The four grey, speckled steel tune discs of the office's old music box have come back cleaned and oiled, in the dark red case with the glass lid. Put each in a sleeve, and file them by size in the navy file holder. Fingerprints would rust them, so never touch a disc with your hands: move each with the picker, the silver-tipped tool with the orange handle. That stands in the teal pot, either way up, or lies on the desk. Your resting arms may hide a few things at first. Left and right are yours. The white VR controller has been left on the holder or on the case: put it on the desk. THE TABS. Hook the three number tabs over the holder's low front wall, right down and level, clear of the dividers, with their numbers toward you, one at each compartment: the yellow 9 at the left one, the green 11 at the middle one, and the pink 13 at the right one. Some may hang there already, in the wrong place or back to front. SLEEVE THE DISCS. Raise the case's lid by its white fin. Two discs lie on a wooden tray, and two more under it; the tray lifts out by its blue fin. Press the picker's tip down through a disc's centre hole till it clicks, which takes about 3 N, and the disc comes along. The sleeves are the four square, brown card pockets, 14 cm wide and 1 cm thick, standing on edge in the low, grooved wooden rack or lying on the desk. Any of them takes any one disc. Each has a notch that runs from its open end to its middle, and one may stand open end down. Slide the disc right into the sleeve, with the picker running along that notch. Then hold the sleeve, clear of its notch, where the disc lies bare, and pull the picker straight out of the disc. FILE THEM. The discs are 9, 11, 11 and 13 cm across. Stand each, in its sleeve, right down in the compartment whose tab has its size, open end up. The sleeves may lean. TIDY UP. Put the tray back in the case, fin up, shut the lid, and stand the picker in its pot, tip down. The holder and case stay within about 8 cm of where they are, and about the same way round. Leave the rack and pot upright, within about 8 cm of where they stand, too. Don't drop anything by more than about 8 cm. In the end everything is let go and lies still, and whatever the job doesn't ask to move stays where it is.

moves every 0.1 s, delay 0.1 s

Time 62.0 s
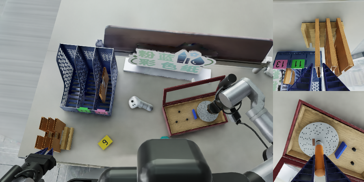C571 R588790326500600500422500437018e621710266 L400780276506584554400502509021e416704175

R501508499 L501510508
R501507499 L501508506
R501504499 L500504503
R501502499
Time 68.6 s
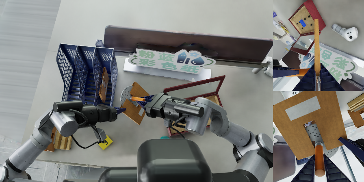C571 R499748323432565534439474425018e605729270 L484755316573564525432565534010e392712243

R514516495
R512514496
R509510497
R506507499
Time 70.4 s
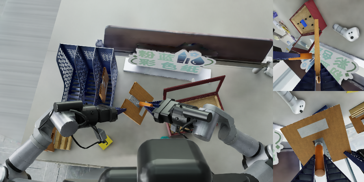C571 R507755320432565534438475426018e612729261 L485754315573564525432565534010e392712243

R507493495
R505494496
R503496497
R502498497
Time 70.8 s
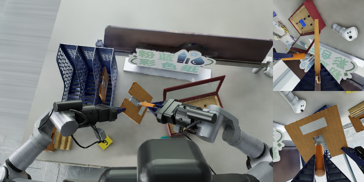C571 R509752319432565534438475426018e614727260 L484755316573564525431564534010e392712243

R501499498
hold
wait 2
R506495495501499499490 L489493496501500503491
R514491491502497498490 L477486493503500506491
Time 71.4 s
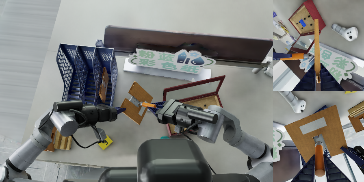C571 R510751318432565534438475425018e615725259 L484754315572565525431564534010e392711242

R518504484506488487490 L459479489506499511491
R519519479510481477490 L447475485507497515491
R517525476510477474490 L441479484507496517491
R516526476509475474490 L439486483505496517491
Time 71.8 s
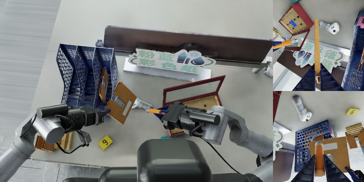C571 R517755311442577528451495413018e619718262 L466746312560573533421549537010e387697231

R516525477507474475490e488492524 L436497486503496517491
R516525476505473476490e484497524 L435503489503495517491
R515525477503472478490 L435511493501495517491
R516526477501471478490 L436516496500497517491
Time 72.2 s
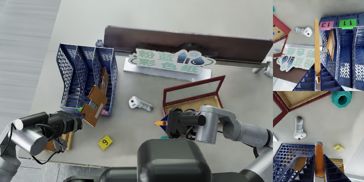C571 R524765301465592517490515402018e615714272 L439746307538583540410525535010e388695217

R516526477499471478490 L449518512501496515491
R516526477497470479490 L464518527502494513491
R516529479496472482490 L493514540503492508491e490469538
R515532481495475484490 L513510548504489504491e492456554
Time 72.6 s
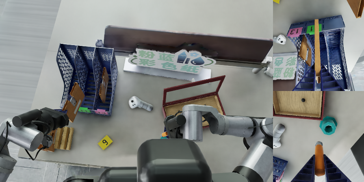C571 R531776292489599505537508407018e606713282 L421753315517588545404505527010e388691219

R509527488497486490490 L519513547504491502491
R503520496499496497490e495499504 L516518545504492501491
R501511499e501494503 L504529538503493499491e501548532
R503504500 L506539538502496495491e504564525
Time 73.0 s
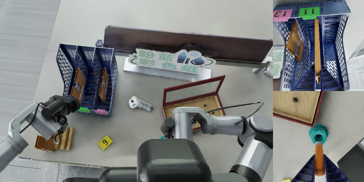C571 R533785287499600500552500415018e601715284 L426759333509585551401502514010e387683238

L503541529500498493491
L494539526501497494491
L496533518501498495491
Re499492505 L497527511500499497491
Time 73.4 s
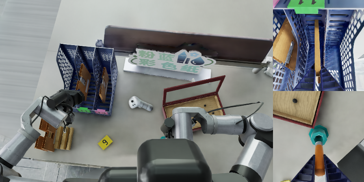C571 R533786288499600500553500415018e602713285 L427775344514584553401510511010e390703245

Re499491505 L498516506
L500510503
L500504502
hold
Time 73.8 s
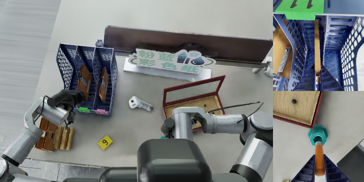C571 R534786287500600500553500415018e602712286 L427781346515584553401512511010e392709247

hold
hold
hold
hold
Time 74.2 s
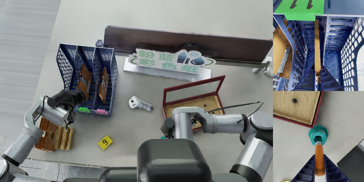C571 R533786287500600500553500415018e602712286 L427782346515584553401512511010e392709247

hold
L500500500500500500514
L500499500500500500513
L500499500500500500510
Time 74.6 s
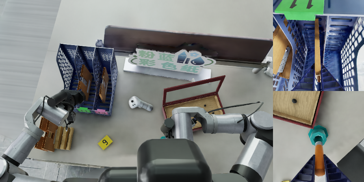C571 R533786287500600500553500415018e602711286 L427782347516583553401512511016e392709247

hold
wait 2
R500502501
R500504501
R500506500
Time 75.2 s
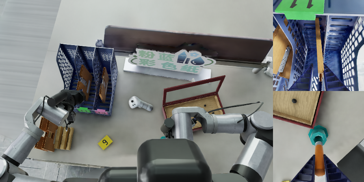C571 R533786288500600500553500415018e602712286 L427781347516583553401512511021e392709247

R499507499
R499506499
R500506500
R500506500
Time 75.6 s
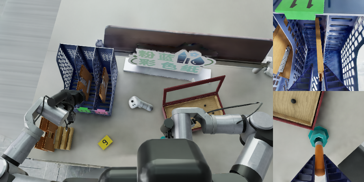C571 R533789288500600500552500415018e601713285 L427781347516583553401512511021e392709247

R499506499
R499506499
R500507499
R500507499
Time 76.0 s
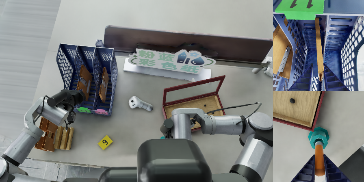C571 R533791288500600500552500415018e601714285 L427781347516583553401512511021e392709247

R499507499
R499506500
R500506499
R500506499
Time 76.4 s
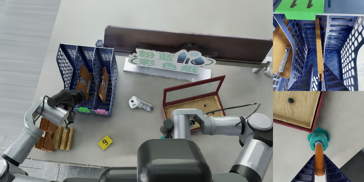C571 R534793288500600500552500415018e601715284 L427781347516583553401512511021e392709247

R499507499
R499506500
R499506499
R500507499
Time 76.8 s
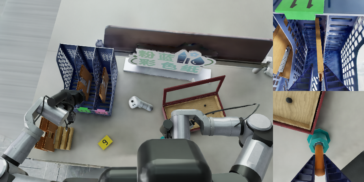C571 R533796288500600500552500415018e601716284 L427781347516583553401512511021e392709247

R500507499
R500506499
R499505499
R499503499
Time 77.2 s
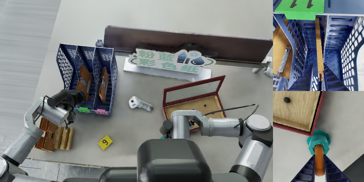C571 R534798288500600500552500415018e601717283 L427781347516583553401512511021e392709247

hold
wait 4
R500500500500500499519
R500500500500500499519
R500500501500500500515
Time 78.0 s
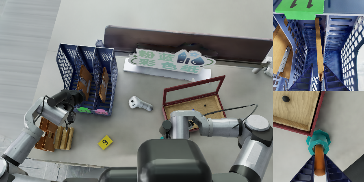C571 R533798287500600500553500415027e600717283 L427781347516583553401512511021e392709247

hold
hold
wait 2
R500490500 L498489492
R500480500 L496477484
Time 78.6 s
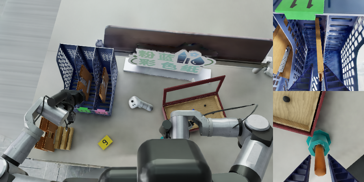C571 R534798287500600499553499415035e600717284 L427780346516584553401512511021e391707246

R499465503501501500500 L495472481
R499456503501502500500 L497472481
R507465513502516501500 L499484489
R517478521501530501500 L500496497
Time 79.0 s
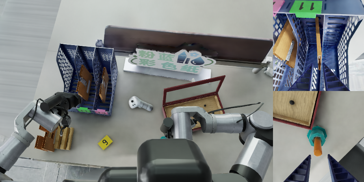C571 R534785288501600499547499412035e602711286 L425770339515583553401512510021e388697241

R523491523500535500500
R523497525501535500500
R525503526501535499500
R526506528501536499500
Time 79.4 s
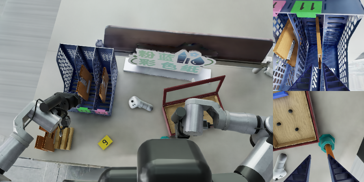C571 R544781297501600499499499400035e610707281 L425769339515583553401511511021e388695240

R526509528501536499500
R526510527501536499500
R526510526501536499500
R527510527501536500500
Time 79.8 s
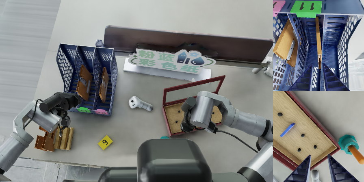C571 R555785307503600500448501415035e615707276 L425769339515583553401511511021e388695240

R527508526501536500500e506509489
R527506525501536501500e505510489
R523508523501535502500
R524510523501535502500
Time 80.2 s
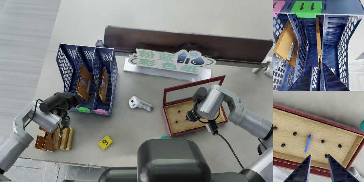C571 R566788317502600499412501453035e617710272 L425770339515583553401512511021e388695240

R514514513500520501500
R504517505500506501500
R499511500
R501504499
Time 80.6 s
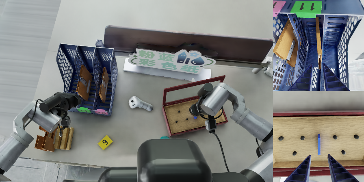C571 R571794322500600500403500476035e617712271 L425770339515583553401512511021e388695240

hold
hold
R499510500500500500486
R499519501500501500486
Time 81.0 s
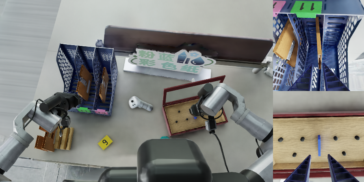C571 R571795322500600500403500476032e617713271 L425770339515583553401512511021e388695240

R499521498500501500492
R500518499
R500517499
R500517499
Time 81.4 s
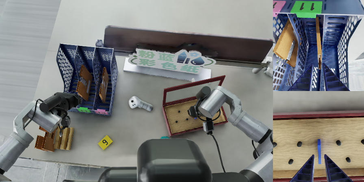C571 R571802322500600501403500477022e615716270 L425770339516583553401512511021e388695240

R500510499
R500504499
hold
hold
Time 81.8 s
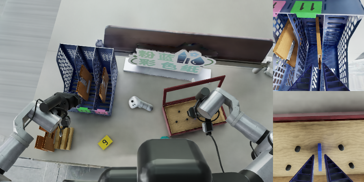C571 R571805322500600500403500477022e614718270 L425770339516583553401512511021e388695240

hold
R499500500500500500478
R499500500500500500478
R500500500500500500491
R500500500500500500495
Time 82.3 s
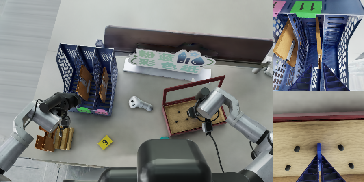C571 R571806322500600500403500477006e614718270 L425770339516583553401512511021e388695240

R500500500500500500495
R500500500500500500495
R500495500
R500489500
R500480501
R499474502
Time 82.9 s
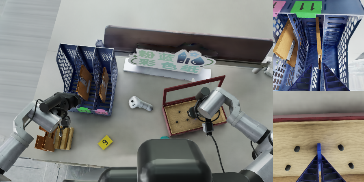C571 R571803321500600500403500477006e615716270 L425770339516583553401512511021e388695240

R502473496
R505474490
R517486469
R527497451
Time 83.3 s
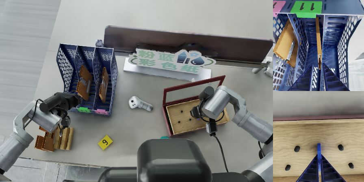C571 R573793318500600500403500477006e620711267 L425770339516583553401512511021e388695240

R531504440499499499495e531480452
R529503442e526475452
R528504443499498501495
R530506443
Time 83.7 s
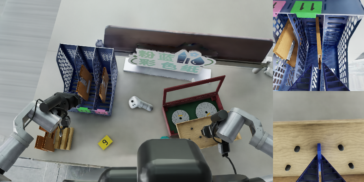C571 R585794295500600500403500476006e631702250 L425770339516583553401512511021e388695240

R519522463
R507538481
R500537494e495536489
R501528496e495529491
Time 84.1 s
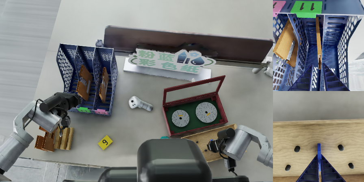C571 R590805282500600500403500475006e633698240 L425770339516583553401512511021e388695240

R501517501
R501511500
R500505500
hold
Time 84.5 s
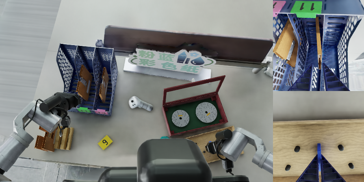C571 R591811282500600499403500475006e632705238 L425770339516583553401512511021e388695240

hold
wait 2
R500500500500500500525
R500500500500500500525
R500500500500500500518
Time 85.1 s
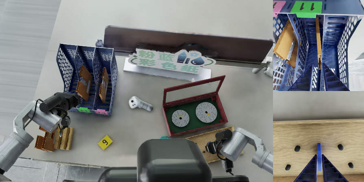C571 R591812282500600499403500475019e632705238 L425770339516583553401512511021e388695240

hold
hold
hold
R500491500500500500510
R500482500500500500510
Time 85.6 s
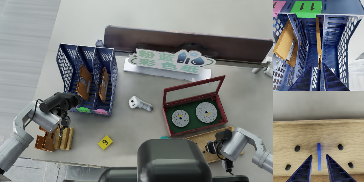C571 R591811282500600499403500475032e632705238 L425770339516583553401512511021e388695240

R493469502501496499506
R485462501501492500500
R465466504501482501500
R451473505501473500500
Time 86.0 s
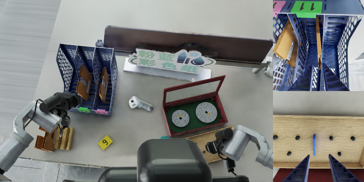C571 R586799282501600499406500467039e633700241 L425770339516583553401512511021e388695240

R441476504500471501500e482541527
R442477504500471501500e476541533
R442477505501471502500
R444477505501470501500
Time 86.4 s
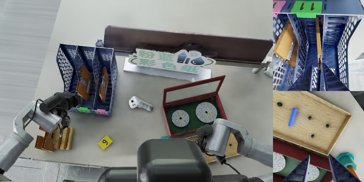C571 R564790284500600499427500432039e625713254 L425770339516583553401512511021e388695240

R444476504501470501500
R444477505501471501500
R451486505500474500500e456498547
R457495504500477500500e460492540
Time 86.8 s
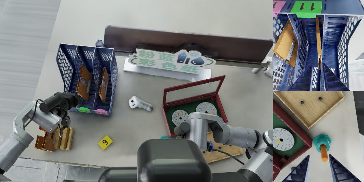C571 R541781286499600500462499407039e610720273 L425770339516583553401512511021e388695240

R478506503501487499500
R494514501500497499500
R501511499
R500504498e502493503
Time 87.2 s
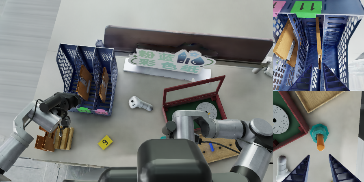C571 R533783288500600500477500403039e602719281 L425770339516583553401512511021e388695240

Re502492504
R502500501
hold
hold
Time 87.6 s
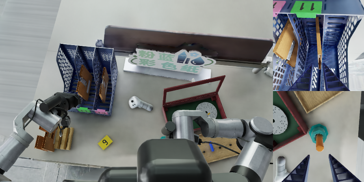C571 R533784288500600500477500403039e602718282 L425770339516583553401512511021e388695240

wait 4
R500505499501499500500
R500510499
R501517496
R501520497e503499498
R501520497e503498499
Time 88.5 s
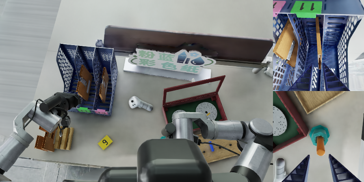C571 R533788287500600501478501403039e602719281 L425770339516583553401512511021e388695240

R502517500
R501517499
R500518498
R500514499
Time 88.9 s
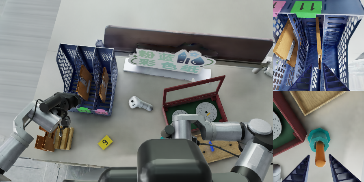C571 R533795287500600501478501403039e602720280 L425770339516583553401512511021e388695240

R500510499
R500506499
R500503498
hold
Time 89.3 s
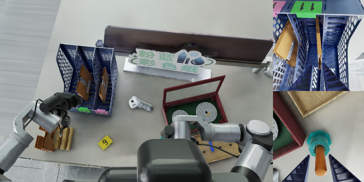C571 R534799287500600501477501403039e602721279 L425770339516583553401512511021e388695240

hold
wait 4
R500500500501500501460
R500500500501500501460
R501500499500500500475
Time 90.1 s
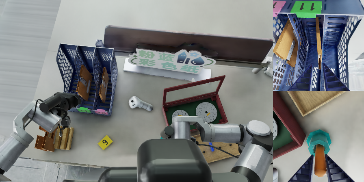C571 R533799287499600501478501403022e602722279 L425770339516583553401512511021e388695240

R500500501500500500483
R500500501500500500483
R500500501500500500483
hold
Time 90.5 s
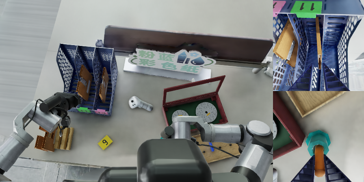C571 R533799287500600501478501403018e603721279 L425770339516583553401512511021e387694240

R500492501 L495498489499500500500
R500485501 L491495478498501501500
R499474501 L482492462496501502500
R499467501 L483493461496501501500
R498477502 L486498467496502501500
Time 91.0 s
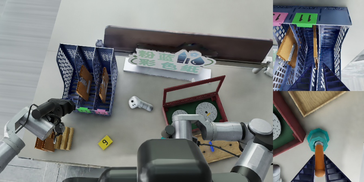C571 R534792286500600500477500403018e603719281 L419767329515585551401511511021e387682234

R506476508501503501490 L485498459496501501500e500527446
R516468512499506500490 L476496449e505542426
R528466527500512500490e526464498 L476496447
R537471534500516500490e531462491 L475497448501498501500
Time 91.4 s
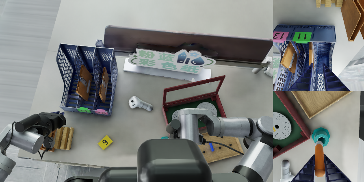C571 R539781290500600499471499404018e607711281 L411766312515587547401510512021e389685215

R546480539500519499490 L475500447501498502500
R546487540500520499490 L476502447502498502500
R548496539501520498490 L476503446502497503500
R548502539501519498490 L477504445503498503500
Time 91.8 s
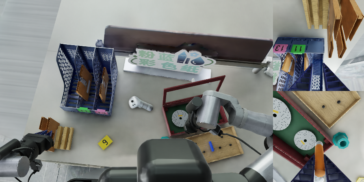C571 R557774304501600498447499415018e619699275 L400766290512586550401507510021e399690190

R549508537501518499490 L481508450503499504500
R549510537502517500490 L480512454503498505500
R548512534501515501490 L491513478502499503500
R546512533500513502490e503508493 L497513499
